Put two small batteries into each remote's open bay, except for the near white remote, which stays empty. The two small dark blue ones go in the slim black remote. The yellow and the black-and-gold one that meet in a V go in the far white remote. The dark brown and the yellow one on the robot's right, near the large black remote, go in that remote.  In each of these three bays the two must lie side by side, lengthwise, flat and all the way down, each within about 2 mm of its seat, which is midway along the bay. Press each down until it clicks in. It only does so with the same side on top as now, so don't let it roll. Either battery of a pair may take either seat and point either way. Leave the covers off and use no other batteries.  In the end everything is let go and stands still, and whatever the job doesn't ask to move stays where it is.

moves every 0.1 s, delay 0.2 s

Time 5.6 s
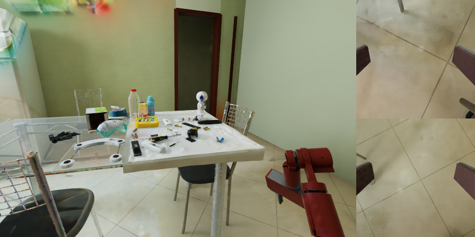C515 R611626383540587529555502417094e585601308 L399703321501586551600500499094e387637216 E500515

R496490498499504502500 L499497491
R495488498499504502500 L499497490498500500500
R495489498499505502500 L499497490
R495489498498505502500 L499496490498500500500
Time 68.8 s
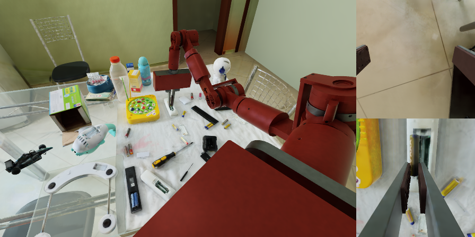C545 R490636409491600497594510532008e532592366 L396752185483597518572500569094e440629134 E454545

R500503500e496502496
Re495500497
hold
hold
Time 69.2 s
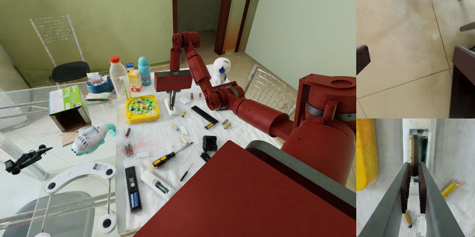C545 R490637410490599497594511532008e532593365 L396752185483597518572500569094e440629134 E454545

hold
hold
R499500500
R498500499
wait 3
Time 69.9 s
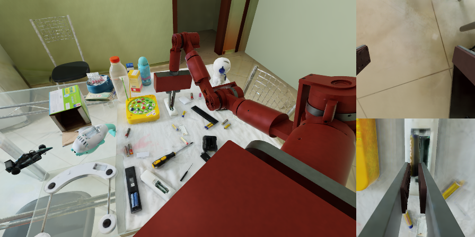C545 R490637410490599497594511532008e532593365 L396752185483597518572500569094e440629134 E454545

hold
R500501500
R500503500500499499493
R500504499
R500504499
R500503500
R500504500
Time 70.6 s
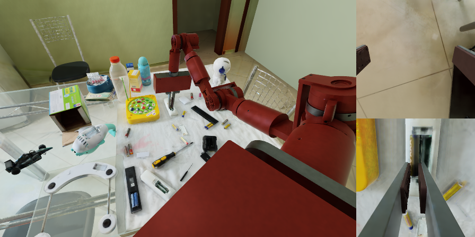C545 R489639409490599496594511533008e532593365 L396752185483597518572500569094e440629134 E454545

R500504500
R500504500
R500504500
R500503499
